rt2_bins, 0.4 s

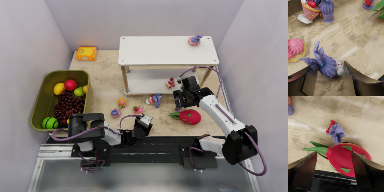R 238 -226 118, 42 9 -90, 21 -98 0, 68. L 158 -17 41, 79 -52 -34, -55 -83 -1, 47. Camera -167 9 954, 49 -1 -87, -1 -100 1

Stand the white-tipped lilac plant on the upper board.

0 128 128 127 128 129 127 49 137 134 201 127 128 127 248
